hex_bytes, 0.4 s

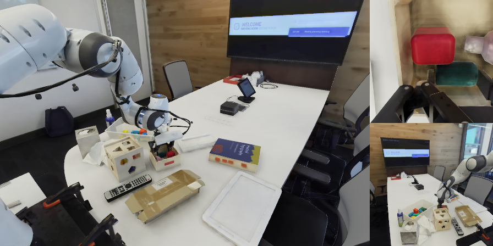R -133 615 855, -2 99 10, -89 3 -45, 59. Camera 643, -1 45 89, 100 2 0

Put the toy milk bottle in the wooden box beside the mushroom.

82A8696197EB816817551
